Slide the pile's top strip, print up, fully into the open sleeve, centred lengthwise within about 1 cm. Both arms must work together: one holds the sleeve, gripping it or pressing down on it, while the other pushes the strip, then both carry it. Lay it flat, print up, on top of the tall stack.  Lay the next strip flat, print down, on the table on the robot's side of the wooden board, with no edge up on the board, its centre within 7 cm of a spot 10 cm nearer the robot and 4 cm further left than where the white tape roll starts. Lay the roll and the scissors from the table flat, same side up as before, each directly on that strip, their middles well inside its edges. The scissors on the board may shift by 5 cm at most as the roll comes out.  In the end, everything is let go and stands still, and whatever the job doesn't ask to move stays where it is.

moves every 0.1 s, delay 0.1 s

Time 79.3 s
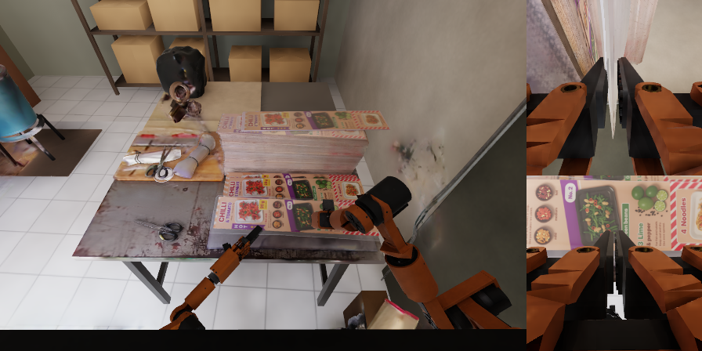C548 R543663350502585553600500497001e593642281 L498687359564494576501400491007e399654244 E500547

R505502494499500500505
R505501495499500500505 L499501500498500500493
R504501496500500500505
R503501496500500500505 L500501501499499500493
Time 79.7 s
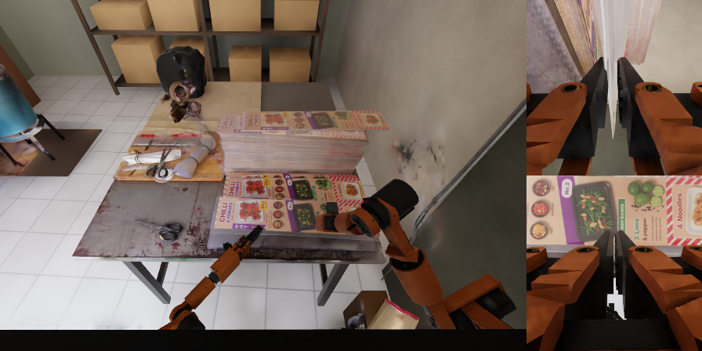C548 R545663348502585552600500497001e595643280 L498688359565496576501400494007e399654243 E500547

R503501496500500500505 L500501501498499500493
R503501497500500500505
R503501497500500500505
R503501497500500500505 L500501500498500500493
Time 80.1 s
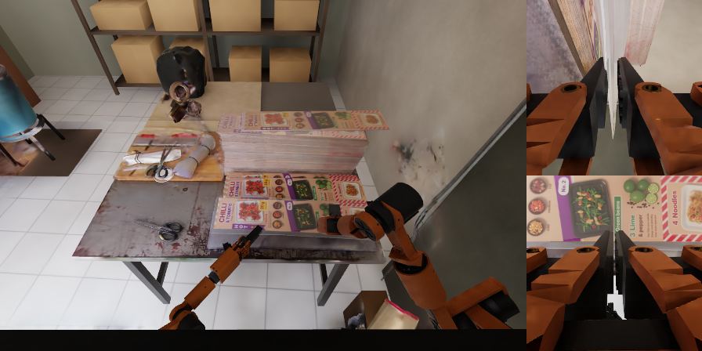C548 R546663347502585552600500497001e596644279 L498688359564498577501400496007e399654242 E500547

R503501497500500500505
R503501496500500500505 L500501500498500500493
R504501496500500500505
R504501497499500500505 L500500500498500500493
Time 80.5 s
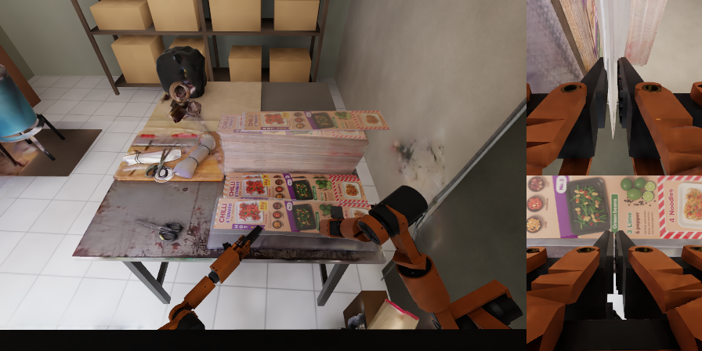C548 R547663345502585552600500497001e597644278 L498688359564499577501400498007e399654241 E500547

R503501497499500500505
R502500497500500500505 L500501500
R501500499500500500505
R500501500500500500505
